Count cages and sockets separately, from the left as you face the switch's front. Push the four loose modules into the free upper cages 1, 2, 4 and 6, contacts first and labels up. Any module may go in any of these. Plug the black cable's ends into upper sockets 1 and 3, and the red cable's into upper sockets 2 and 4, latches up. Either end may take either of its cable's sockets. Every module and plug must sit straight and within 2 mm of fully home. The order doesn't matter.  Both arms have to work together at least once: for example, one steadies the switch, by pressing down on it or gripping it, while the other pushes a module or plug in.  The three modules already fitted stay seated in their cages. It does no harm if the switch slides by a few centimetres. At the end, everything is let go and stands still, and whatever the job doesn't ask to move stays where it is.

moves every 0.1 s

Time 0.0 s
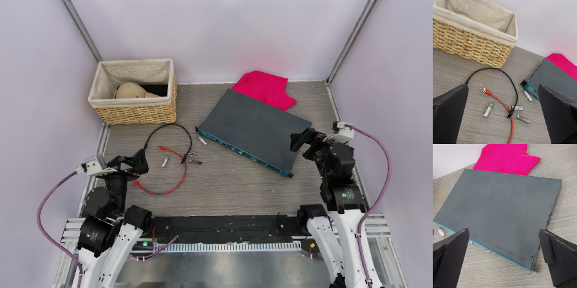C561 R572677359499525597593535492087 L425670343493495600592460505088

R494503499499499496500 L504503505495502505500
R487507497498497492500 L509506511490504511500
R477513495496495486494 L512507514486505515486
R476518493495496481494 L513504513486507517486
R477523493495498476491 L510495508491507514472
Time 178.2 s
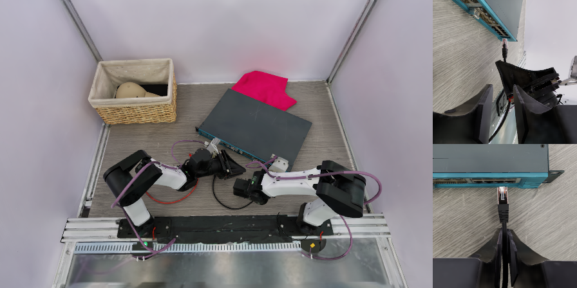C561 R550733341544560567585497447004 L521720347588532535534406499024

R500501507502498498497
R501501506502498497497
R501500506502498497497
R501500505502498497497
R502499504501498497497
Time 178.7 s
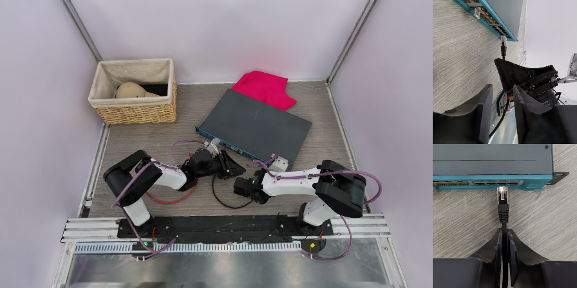C561 R550734342543560567585498447004 L521720347588532535535406499024

R501499504501498497497
R501499503501498497497
R501498503501498497497
R501499502501499497497
R501499502
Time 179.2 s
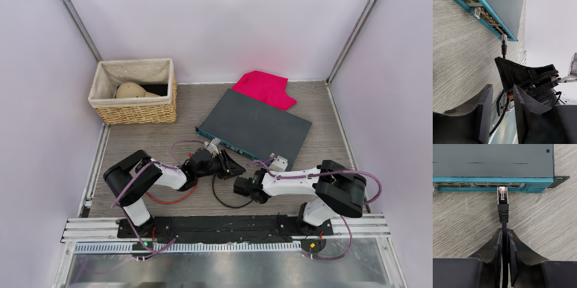C561 R550733343543559568586496448004 L521720347588532535535406499024

hold
hold
hold
hold
R500500501500501501497
R500500502
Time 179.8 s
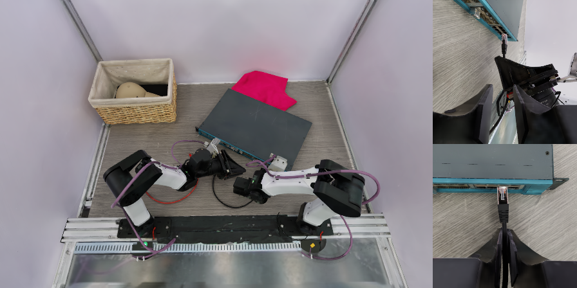C561 R551734343544558568586495448004 L521720347588532535535406499024

R500500503501502501497
R500500503
R499500503501502502497
R498500504502502503497
R498500504502502503497
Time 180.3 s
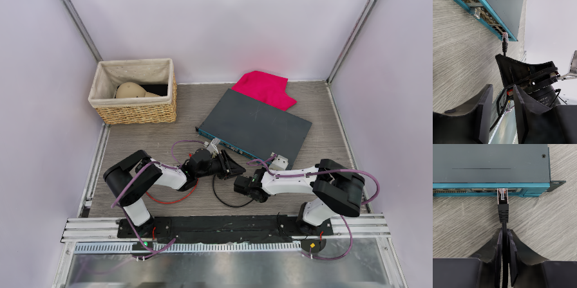C561 R552734344546558568585495447004 L521720347588532535535406499024

R497500504502501503497
R498500503502501503497
R498499504502502503497
R501497502502500500497
R503495500501498497497
R505495499501498496497
R507494498500498495497
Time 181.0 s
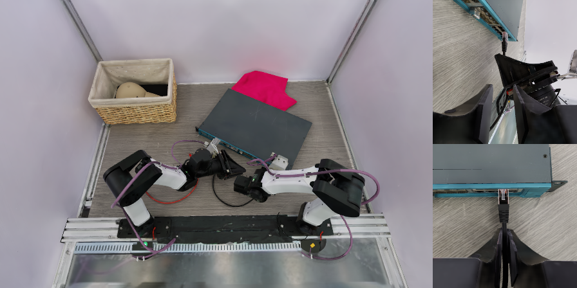C561 R551734344546558568584495447004 L521720347588532535535406499024

R507496498500499496497
R506497498500501497497
R503498501501501499497
R501498503502501501497
R499498504502502502497
R498498506503502503497
R499498505503502503497
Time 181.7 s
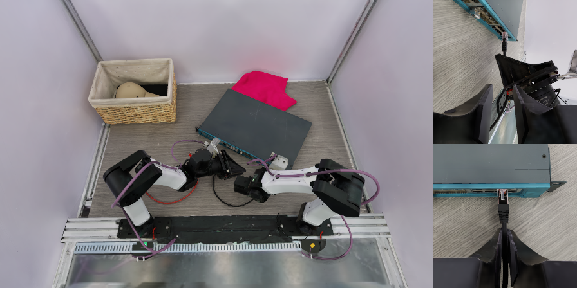C561 R552734344546558568584495447004 L521720347588532535535406499024

R499498505503502502497
R500498504502502502497
R500498504502502502497
R500498504502502501497
R500498504502501501497
R500497504
R500497504
R501497503
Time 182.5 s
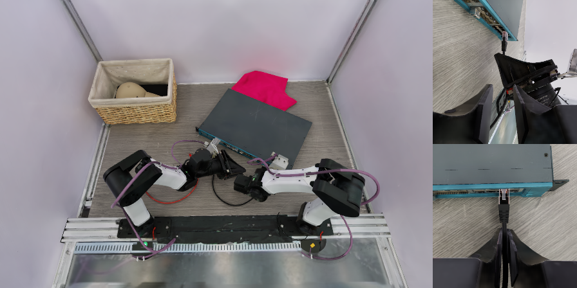C561 R551734345546558567584497446004 L521720347588532535535406499025

R500497502
R500497502
R500497502
R500497502
R500498502
R500498502
R500498502
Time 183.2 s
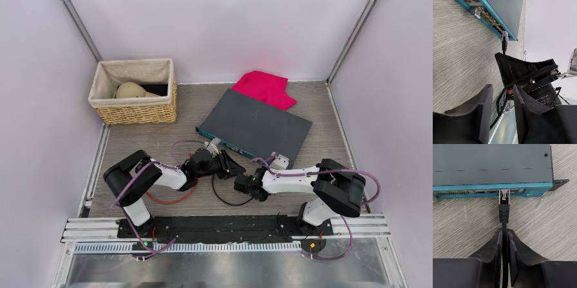C561 R551734345546558567584497445004 L521720347588532535535406499025

R500498501
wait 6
R499499500
R497500500500499500497
R496500500501499501497
R495501500
R494501500501499502497
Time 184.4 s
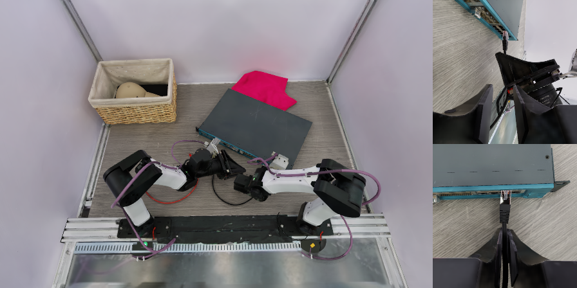C561 R551733345545557568584498446004 L521720347588532535535406499025

R494501501501499503497
R494502501501499503497
R494502501501499503497
R496502500500500502497
R499502499
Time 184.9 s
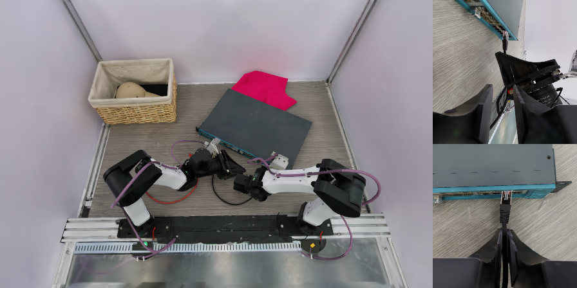C561 R551733346545557569584499446004 L521720347588532535535406499025

R501502498499501500497
R503502498
R503502498
R503502498
R503502498
R503502498
R503502498
R503502498
R503503498
R503503498
R503502498
R502502498
R501502499
R499502498
R498502497
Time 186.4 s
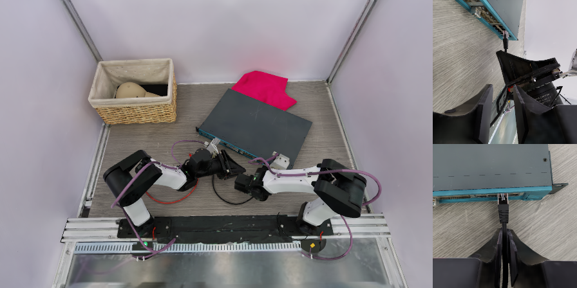C561 R552733346546556569583499445004 L521720347588532535535406499025

R498502498
R498501498497501501497 L509500521505495507493
R498501499496501501497 L517500542509490513493
R497501499497501501497 L526498562514486519486
R497502499498502500497 L528501573516482523490
R497502499499501499497 L522517571514481527484
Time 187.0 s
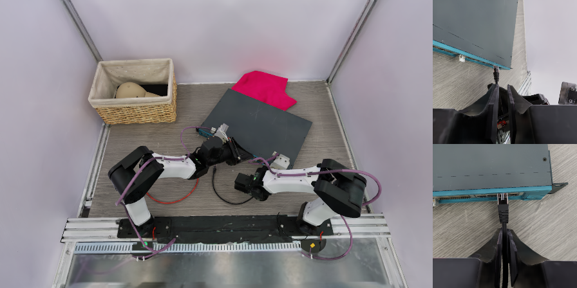C561 R552733346547556568583499444004 L531714363581534548544411489006

R497503499500502499497 L516530567511480529490
R497503500501501498497 L506541548507484524500
R498502500502501497497 L498546531504488517500
R498501500502501497497 L492541515501492512500
R498501500502500497497 L494531510500495507500
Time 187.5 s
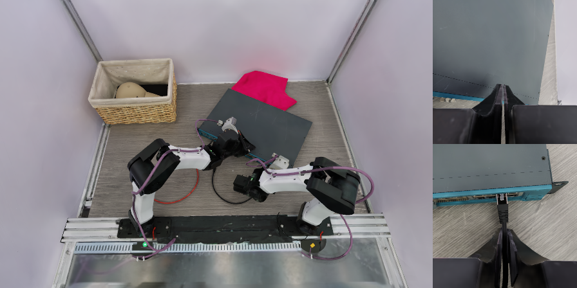C561 R552734346549554569582499442004 L534724376566545560563423488000

R498501500502501497497 L496521508501496504500
R498501499502501497497 L497518507501496503500
R498502499503501496497 L498518507501496503500
R498502499503501496497 L497520506500496503500
R498502500501501497497 L497519505500497503500
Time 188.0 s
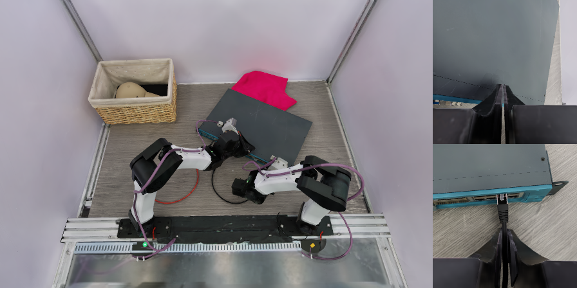C561 R553735347551548571581499442004 L534726377565545561564424488000

R498501501 L497517505500497502500
R499499501 L497515505500497502500
R500498501 L497515504500497502500
R500498501 L497515504500497502500
R501499501 L496515504499497503500
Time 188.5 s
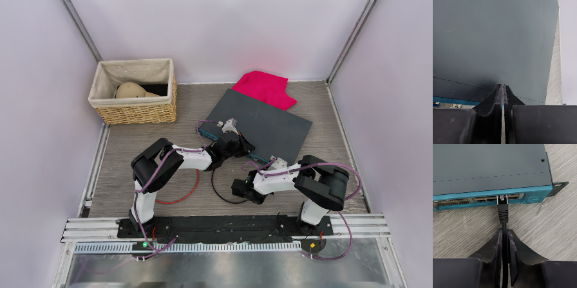C561 R553735347552547571581499441004 L535727377565545561564424488000

R501499502 L496514503499497503500
R500500503 L497509503
R500499503 L497506502
R500499502 L498506501
R500499502 L498506500
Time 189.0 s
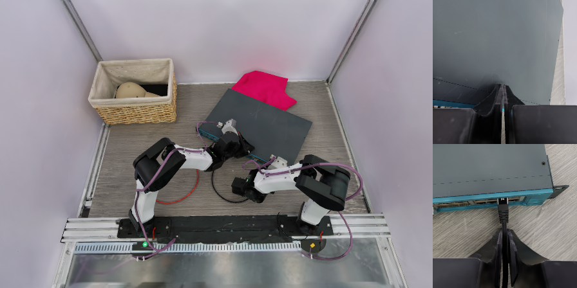C561 R553735348552548571581498441004 L534728378564544563564424489000

R500499502 L498506499
R500499502 L498505499
R500499502 L498505499
R500499502 L498505499
R500499502 L498505499
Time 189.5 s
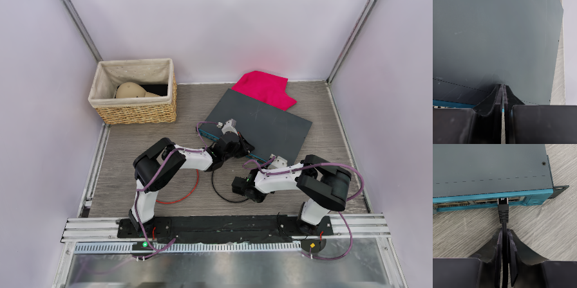C561 R553735348552549570581498442004 L534728378564544563564424489000

R500499502 L498505499
R500499502 L498505499
R500499502 L498505499
R500499502 L498505499
R500499502 L498505499
R500499502 L498505499
R500499502 L498505499
R498500499 L498505499
R496501497 L499504499
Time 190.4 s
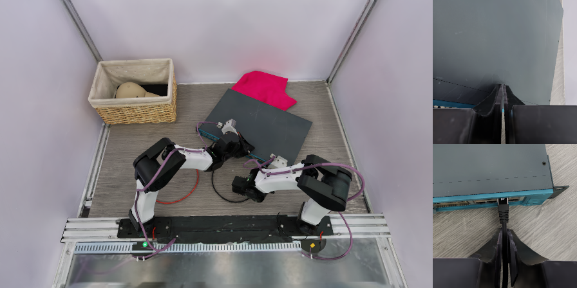C561 R553735348552549570581497442004 L534728378563544563564424489000

R496501495 L499504499
R495501494 L498504499
R496501494 L499504499
R497501495 L498504499
R497501495 L499504499
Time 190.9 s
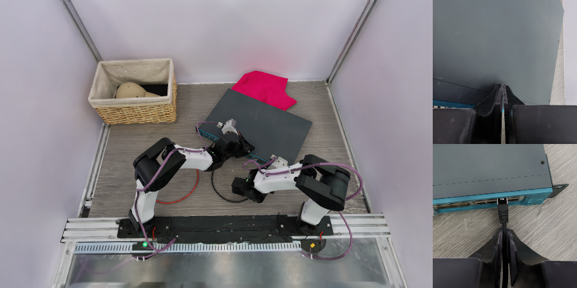C561 R553735348552548570580500440004 L534728378563545563564424489000

R497501495 L499504499
R497501495 L499503499
R497501495 L499503499
R497501495 L499503499
R497501495 L499503499
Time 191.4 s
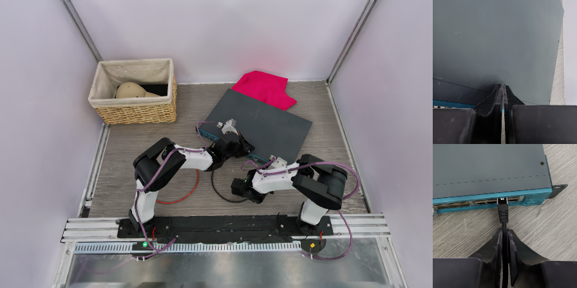C561 R553735348553546571580499440004 L534728378563545563564424489000

R497501495 L499503499
R497501495 L499503499
R497502495 L499503499
R497502496497499501497 L499503499
R497502496497499501497 L499503499
R497502495497499501497 L499503499
R498501498499500500514 L499503499
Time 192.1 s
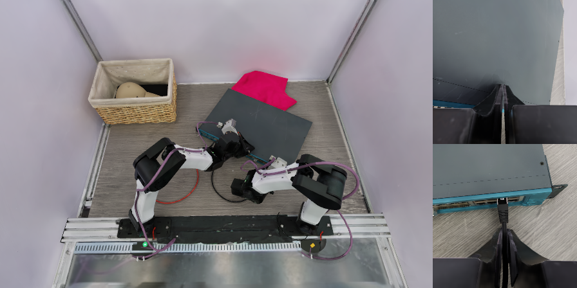C561 R553735347553546571580499440005 L534728378563545563564424489000

R500500500500500500509 L499503499
R499499500500500500508 L499503499
R501499501 L499503499
R501493501 L499503499
R500487502 L499503499
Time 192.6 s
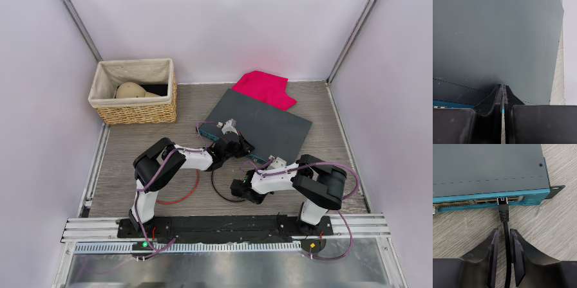C561 R553733347554545571581497441013 L534728378563545563564424489000

R500479502 L499503499
R500472502501501503500 L499503499
R501477501 L499495499
R503484500 L499487499
R505491499 L496472499502503501514
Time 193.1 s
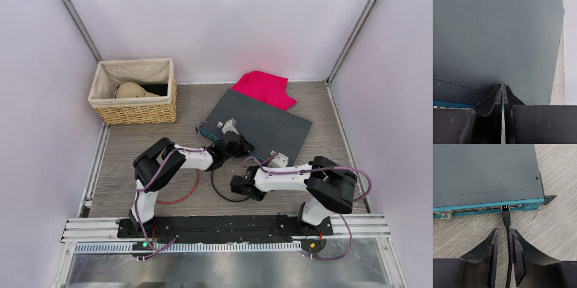C561 R552725347553546572581499441013 L534728378563546563565425490000

R504492500 L493457498504505501506
R501490501 L479452495512517502508
R500489501 L470452493520528502500
R501489501500501502506 L464448495529537498512
R501490501500501502506 L465447494534542496509
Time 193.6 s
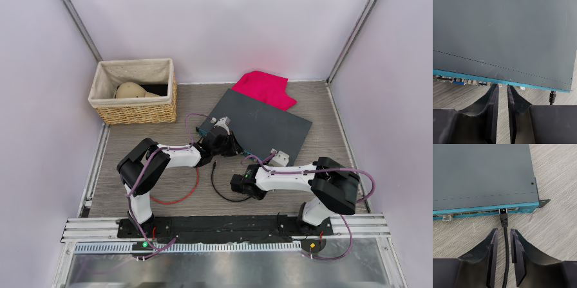C561 R552722347553545571581497441017 L519729375566555552573436475012

R501490501500501502506 L472443491537547494514
R501490501 L478435490541551491509
R502490500 L479431490543553489514
R502490500 L475435488544553490508
R502490500 L472442485543554492513
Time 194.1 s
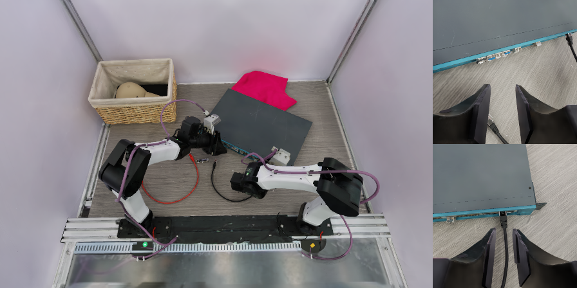C561 R552718347553545571581497441020 L502724373584548526550451429031

R501490501 L470447482542554493508
R501490501500501502505 L470447484542554493513
R501490501500501502505 L469444487543554492508
R501491500 L475448488539547490510
R501493500 L479457486533540490505
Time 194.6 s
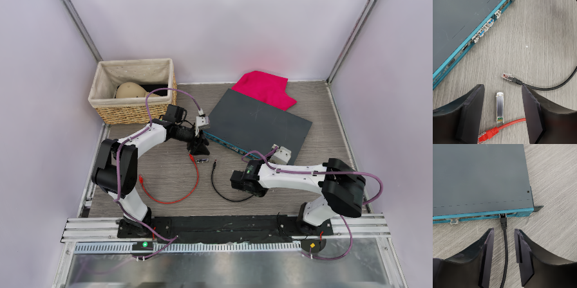C561 R552714347553545571581497441025 L487717371587549494505479402048

R501496500 L489468488524529490500
R501498501501501503500 L498474491516519489500
R501499501501501503500 L506473496513511488500
R500500501501501503500 L511470505512507487500
R500500501501501503500 L512468511513504486500
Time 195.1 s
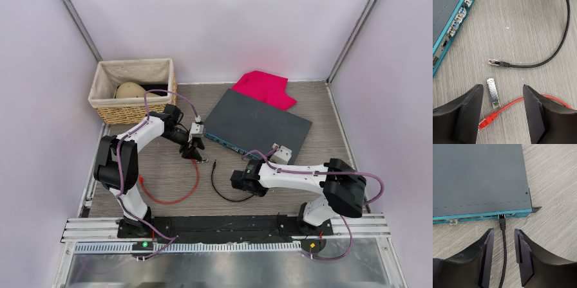C561 R553713347554545571581496441025 L482717365584551480486485402049

R500500501501501503500 L513468514512503486500
R500500501501501503500 L512471513511502487500
L510475511509501489500
R500502501 L507481508507501492500
R499503501 L504486505505500494500
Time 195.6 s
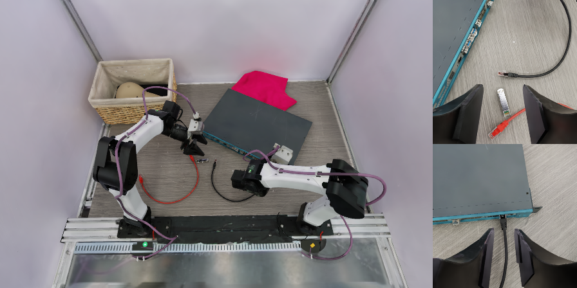C561 R552713347553546572581499441025 L485711368588543482483494402049

R499503500 L502491503503500497500
R500503500 L501497501
R501502499
R501502499 L499504499
R502502499 L499504499
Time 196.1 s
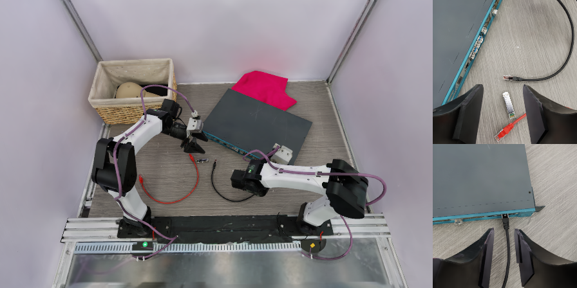C561 R552713348552546572581500441025 L485709369590541483482498402049

R502502499 L499504499
R501502499 L499504499
L499503499
L499503499
L499503499
L499503499
R496500500500499502500 L501506499496494506500
R492500501500497504500 L502508498494489510500
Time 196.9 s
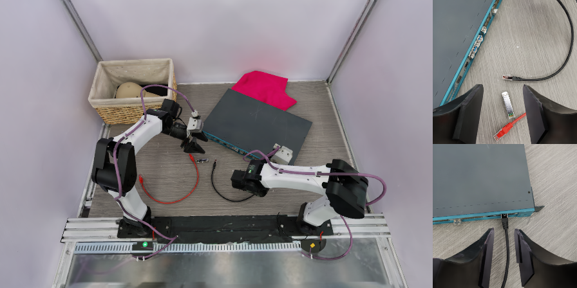C561 R552713348552546572581500441025 L485709369589542484485496401049

R485500501501495507500 L504512498490479517500
R479500502501493510500 L506515497488472522500
R475499502501491512500 L506517500486466526493
R472499502501490513500 L505519505485462528493
R471500501501489513500 L502522507484459529492
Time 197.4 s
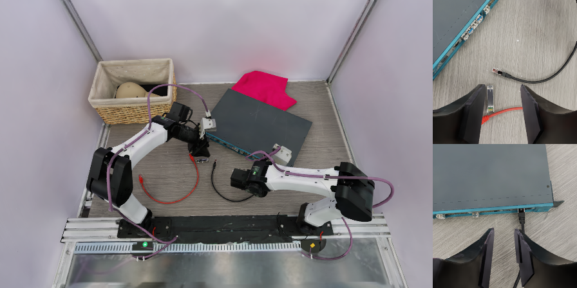C561 R546713349541549577584513447025 L489713365577563499515480403043

R470501501500489513500 L500523507484458530500
R469501501500489513500 L500519509486458530495
R468500502500489514500 L500517510487458530500
R467500502501488514500 L498521508485457531495
R466500501501488515500 L495524503484457532500
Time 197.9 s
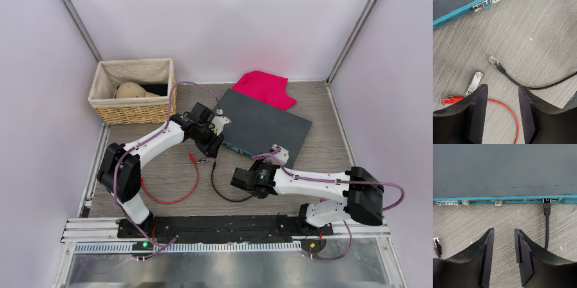C561 R538713350526552581586526456025 L493717365549586512561476424036

R465499501501487515500 L494524501484457533494
R463497502502487515500 L493523499485458533500
R463496502502487515500 L492529497486462532495
R462496502502487516500 L490534495487465530500
R465495502502489514500 L487534495492475523500
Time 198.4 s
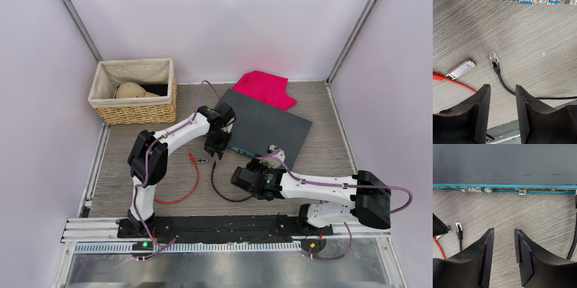C561 R529714350509553585586539466025 L496726365514599506591490460030

R469494501502490512500 L486530496496484516500
R475493501501492509500 L488518498500491510500
R482494500501494507500 L491511500502496507500
R486495499500495505500 L492511500502498506500
R489495499500496504500 L492511499502499506500
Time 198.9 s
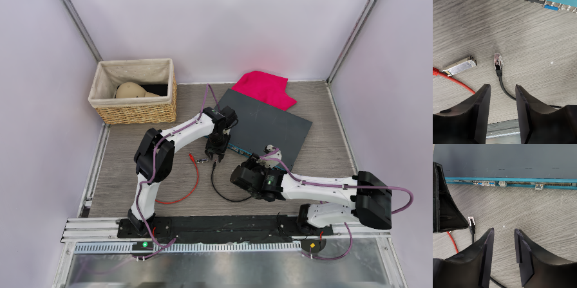C561 R525714351502552585584545470025 L494729364507600504595494470030

R490495499500496503500 L492511499501499506500
R491495499500496503500 L492510499501499506500
R492495499500497503500 L494509500501500505500
R494496499500498502500 L496507500501500504500
R496498499 L497506500
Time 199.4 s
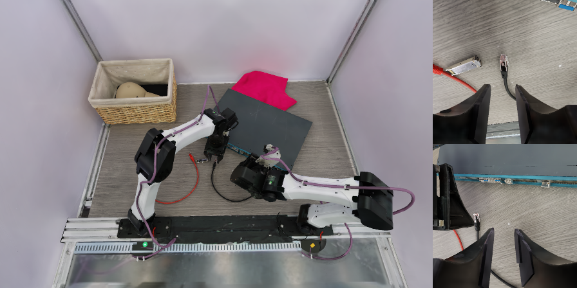C561 R523713351498552585584547473025 L492731364502600506595499470030

R498499499 L499504500
hold
hold
hold
hold
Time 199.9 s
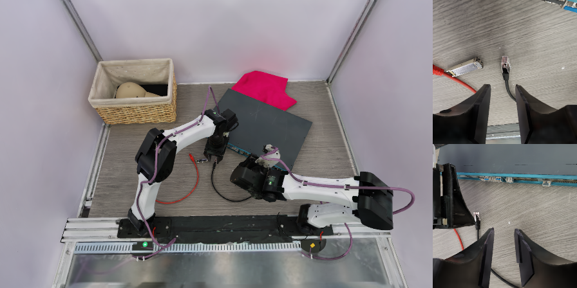C561 R522713350498552585584547473025 L492732364501600506595500470030

hold
L502508501500498499500
L504516503500496499500
L504519502500496499500
L503518502
L502512502
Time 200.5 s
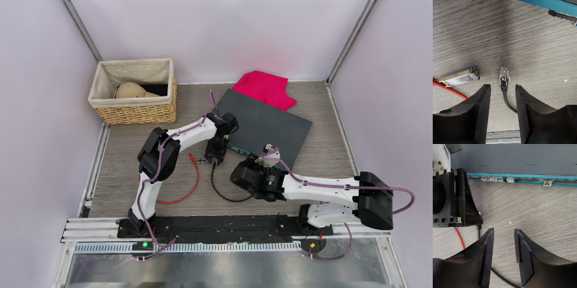C561 R522713351497552585584548473025 L493737364501600505596501473030

L502508503
L502506502
L501506501
L500506501
L500506501
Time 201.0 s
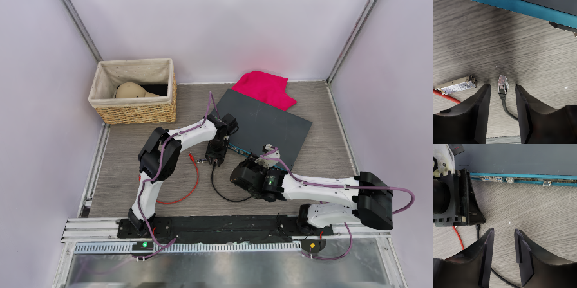C561 R522713350498552585584547473025 L493740364502600506596500473030

L500504501
L500503501
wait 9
L500504500
L500507500
L500507500500500500494
L500507500500500500494
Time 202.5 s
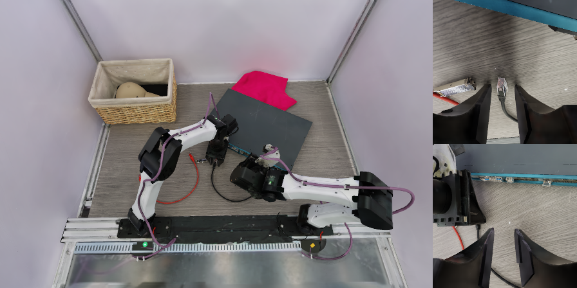C561 R522713350498552585584547473025 L494740364503600506596499473027

L500507500500500500495
L498507500
L498507500
L498507500
L497506501500500502493
L497506501500500502493
L497506501500500502490
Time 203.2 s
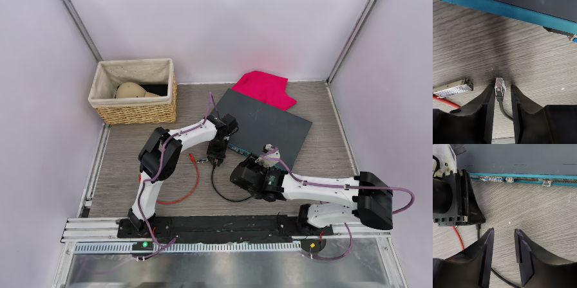C561 R522713350498552585584547473025 L494740364504600506596498474018

L496506501500500502494
L496506501500500502492
L496506500500500503495
L496506500500501503487
L495506500500501503490
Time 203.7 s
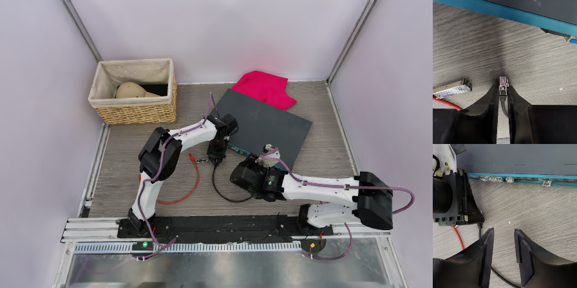C561 R522713350498552585584547473025 L495740364505600506596497474009

L494506500500500503491
L495506500500501503492
L495506500500501503492
L495506500500501503492
L495506500500500503492
L495506500500500503492
L495506500500500503492
L495506500
L495506500500500503492
L495506500500501503492
L495506500500501503492
L495506500500500503492
L495506500
R499500500501499501500 L495499500
R498500499 L495491500500500503492
R497500498502499501500 L498477500499501501492
R496501497503499501500 L501463499498501498492
R496501497504499501500 L516454496492501486492
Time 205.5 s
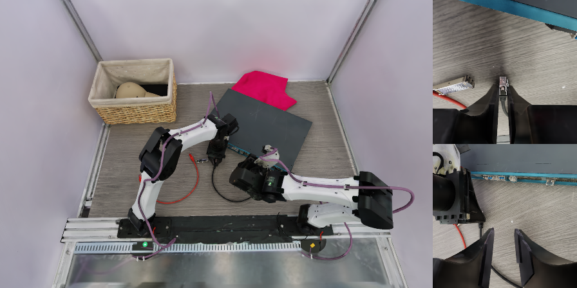C561 R521712350496551586584548475025 L494739364503600504597498474009

R497503498504499502500 L534447493487501474492
R498504498504500501500 L546449489482502463492
R500507498503500501500 L553451486479503457492
R499506497503500501500 L558453483478504454492
R500507497503500501500 L564452484478504450492
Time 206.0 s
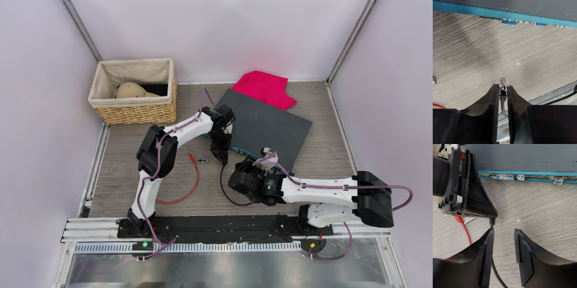C561 R519711349494546588583551479025 L506731361536592485590462480009

R500507497 L558455487482504455492
R501507498502500500500 L549458489485503461492
R503507499 L533463491489502472492
R504508499 L522468494492502480492
R504508499 L514471496495501486492
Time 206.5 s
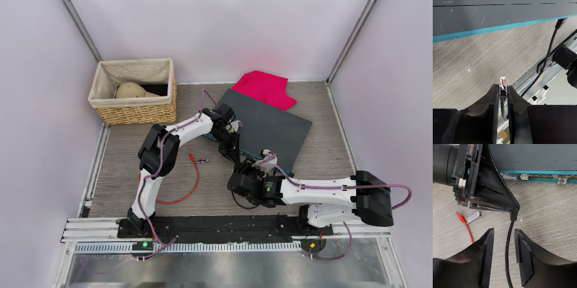C561 R518711349493544589583553480025 L518726359560575474575435485009

R504508499 L511474497496501489492
R503506499 L509474498497501490492
R502503499 L508475498497501490492
L507477498498501491492
L506479499499501493492
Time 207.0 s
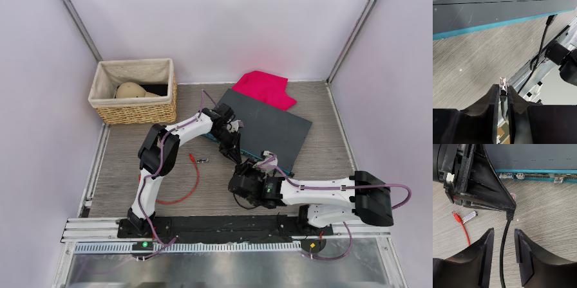C561 R519713348494545589583552480025 L519724358564571471571431488009

L505482500500501495492
L504484500501501496492
L503487501502500497492
L501490501
L500493501
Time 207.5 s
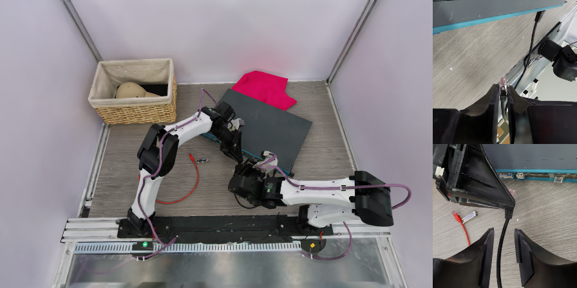C561 R519713348494545589583552480025 L521721358567568470568428488009

L500496500
hold
hold
L499502500
L499502500
L499502500
L499502500
L499502500
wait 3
R499502502496507501506
R498504504492514501506
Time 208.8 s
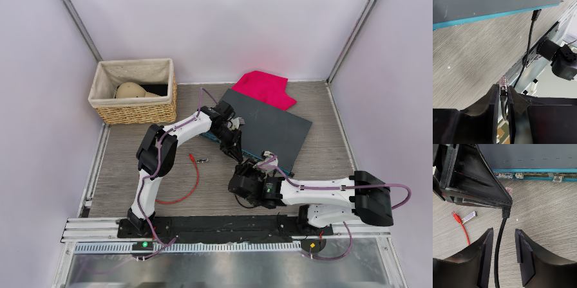C561 R519713348495546589582552477028 L521720358567568471568427488009

R495507507489519501505
R494509508488521502500
R498514506490515501500
R501518505492510501500
R502516502494505501488
